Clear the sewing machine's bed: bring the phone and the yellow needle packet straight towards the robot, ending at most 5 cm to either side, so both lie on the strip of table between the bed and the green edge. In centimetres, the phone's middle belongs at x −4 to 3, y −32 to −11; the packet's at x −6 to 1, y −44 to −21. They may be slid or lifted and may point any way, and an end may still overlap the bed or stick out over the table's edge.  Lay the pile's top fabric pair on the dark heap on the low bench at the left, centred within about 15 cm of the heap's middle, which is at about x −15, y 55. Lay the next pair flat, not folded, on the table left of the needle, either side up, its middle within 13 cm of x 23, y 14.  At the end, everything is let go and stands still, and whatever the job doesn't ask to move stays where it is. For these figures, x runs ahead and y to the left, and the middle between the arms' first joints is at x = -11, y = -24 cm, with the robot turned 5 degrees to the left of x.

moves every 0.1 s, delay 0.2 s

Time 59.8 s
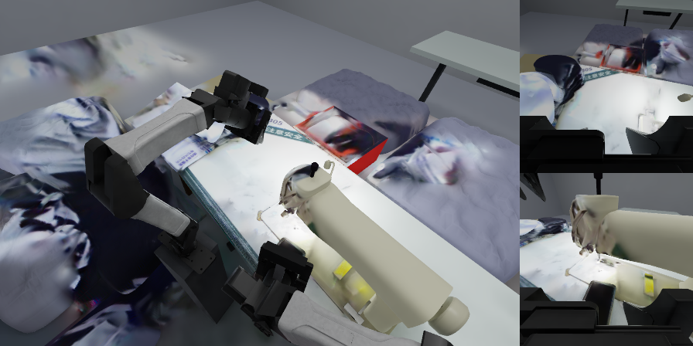C550 R522663308541538583590498456074 L497628395546566560579501438074

R500507500
R507509498495498494492
R513511496490495488492
R519512494485493483491
R523513493482492480495
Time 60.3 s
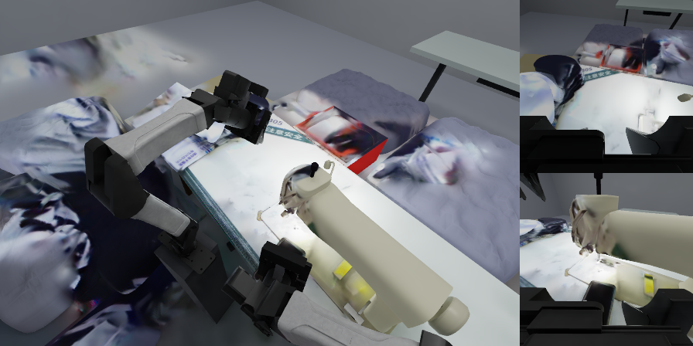C550 R522664308542538583590496456066 L497628395546566560579501438074

R524512493480491479489
R527514492478491478500
R530515491477491477489
R530515490476491477500
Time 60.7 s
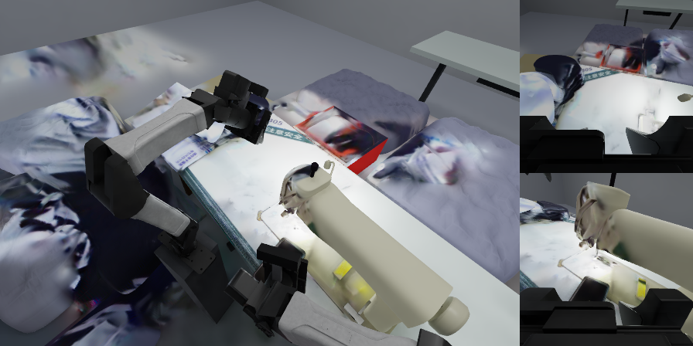C550 R526666307543539581590477464052 L497628395546566560579501438074

R531515489476491476489
R531514488475491476500
R532515488475491475488
R532516487474491475500
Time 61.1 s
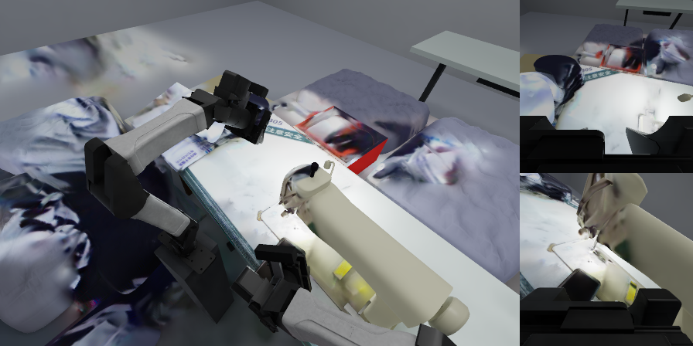C550 R532668306545542579586455475038 L497628395546566560579501438074

R533517487474491475489
R533517487474491475500
R533516487474492475488
R532515488474492476500
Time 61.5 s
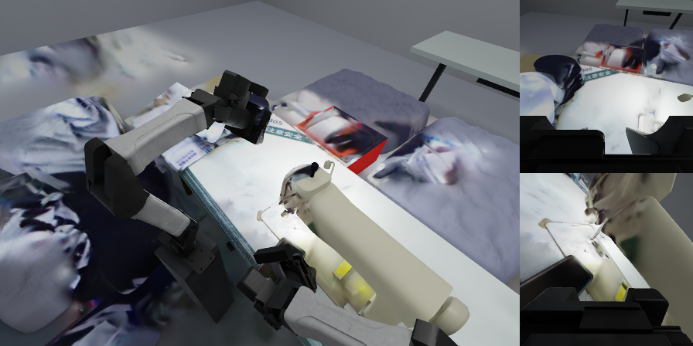C550 R538670304549545575576435490024 L497628395546566560579501438074

R532515489474492476489
R532514489474492476500
R531513491474492476493
R530512493474492476500
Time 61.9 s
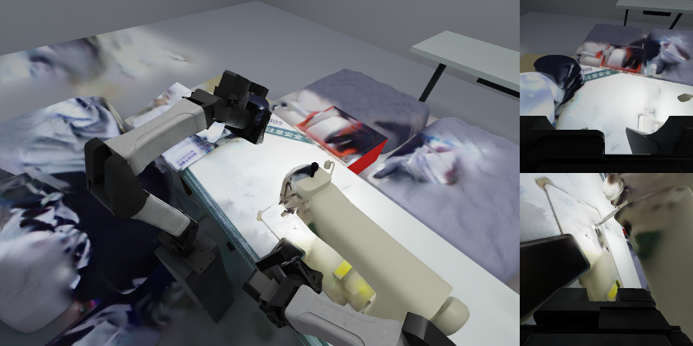C550 R545673302553546571560420507009 L497628395546566560579501438074

R534510499478493480494
R538510505482495485500
R540508515487497491500
R534503526492498497500
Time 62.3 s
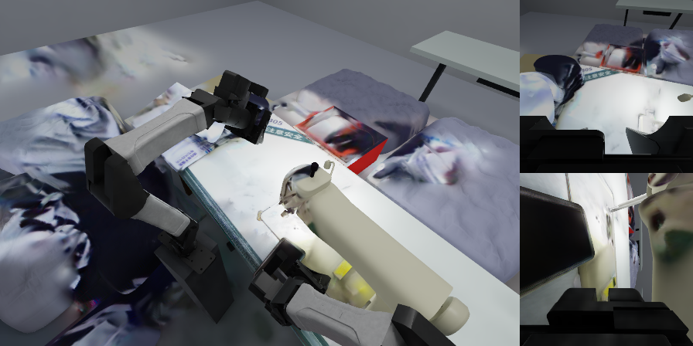C550 R552676301558546567541412525000 L497628395546566560579501438074

R519498524496498501500
R513496525498497504500
R510495523499496504500
R511495521499497504500
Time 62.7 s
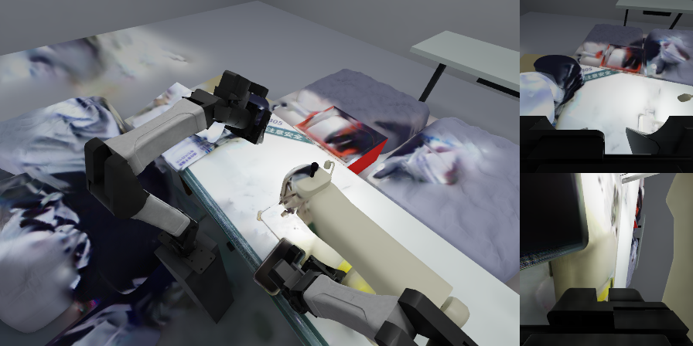C550 R564679306563546562533411532000 L497628395546566560579501438074

R511494519499498505500
R507494514499498506500
R503494509499498505500
R500494505499498505500
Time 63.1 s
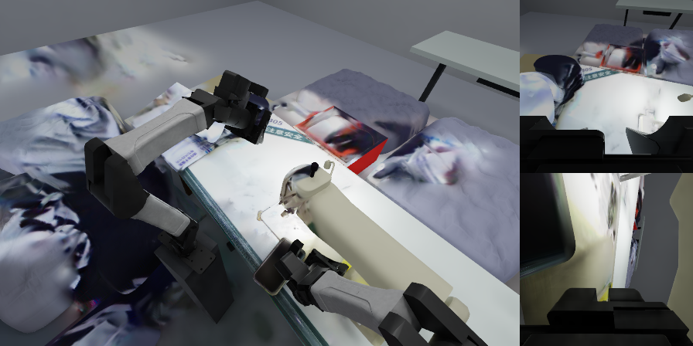C550 R567679311563545563532411532000 L497628395546566560579501438074

R500494504499498506500
R500498503498499506500
R500502502498499506500
R499505502498499506500
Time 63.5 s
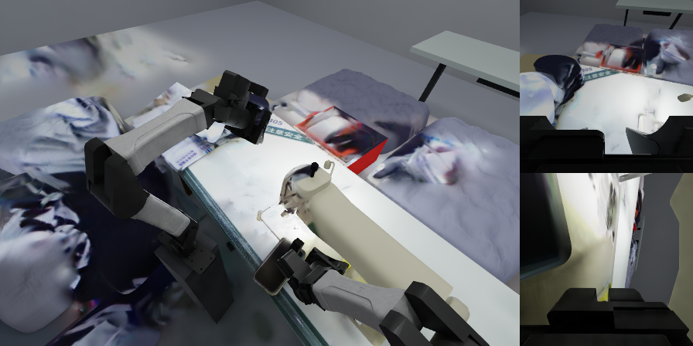C550 R567680312562546564532411533000 L497628395546566560579501438074

R499505502498499505500
R499508501498499506500
R499511501497499506500
R499514500497499506500
